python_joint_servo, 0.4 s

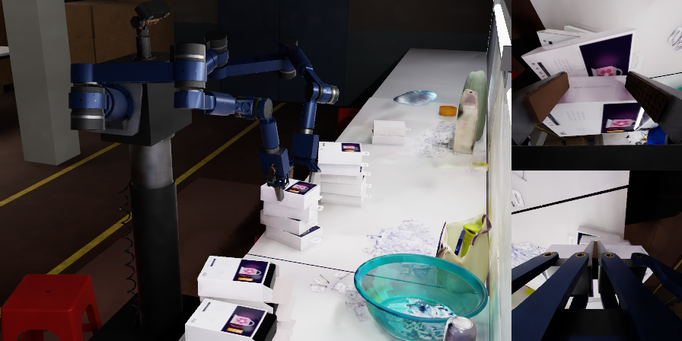R joints 5 78 -82 -85 -57 5, 401 34 204, 6 29 -95, -98 19 0, 0. L joints 7 43 -87 70 -57 56, 426 175 190, -2 -31 -95, 98 -19 5, 71. Camera 934 -1679 946, -32 88 -34, 94 34 0
right.servo_j([0.087, 1.358, -1.424, -1.488, -0.996, 0.094])
right.gripper.move(0.000)
left.servo_j([0.130, 0.752, -1.514, 1.222, -0.999, 0.971])
left.gripper.move(0.071)

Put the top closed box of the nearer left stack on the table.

right.servo_j([0.077, 1.276, -1.506, -1.489, -0.995, 0.062])
left.servo_j([0.107, 0.815, -1.506, 1.245, -0.990, 0.867])
left.gripper.move(0.070)
